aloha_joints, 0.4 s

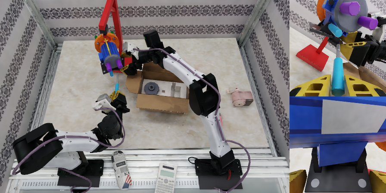R joints 31 133 119 -22 -53 -34, 436 120 205, 0 93 -37, 100 3 7, 72. L joints -56 75 15 63 -59 -32, 272 136 202, 100 1 4, -1 -82 57, 13. Camera -169 3 956, 49 2 -87, 0 -100 -2
[-0.970, 1.307, 0.259, 1.101, -1.024, -0.561, 0.14, 0.545, 2.324, 2.069, -0.376, -0.921, -0.602, 0.77]

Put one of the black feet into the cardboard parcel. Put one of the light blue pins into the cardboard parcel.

[-1.125, 1.224, 0.216, 1.123, -1.204, -0.513, 0.10, 0.542, 2.321, 2.025, -0.330, -0.920, -0.600, 0.73]
